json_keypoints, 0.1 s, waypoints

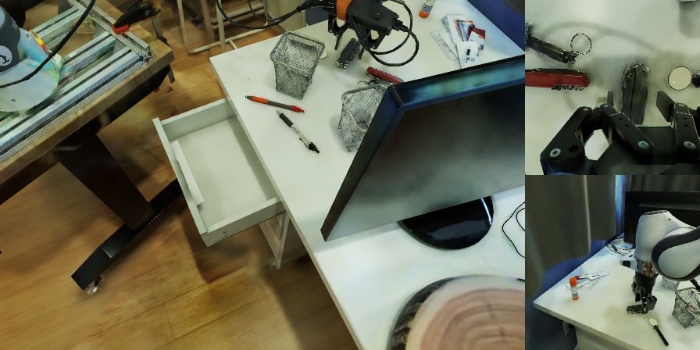R 399 596 26, 0 -2 -100, -98 -22 1, 60. Camera 668 -36 626, -30 34 -89, 75 66 1
{"arm": {"points": [399.3, 598.4, 146.0, 438.2, 605.1, 25.9, 360.0, 587.7, 26.3]}}

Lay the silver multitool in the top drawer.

{"arm": {"points": [401.2, 603.2, 134.5, 440.6, 611.3, 14.5, 362.1, 594.3, 14.5]}}
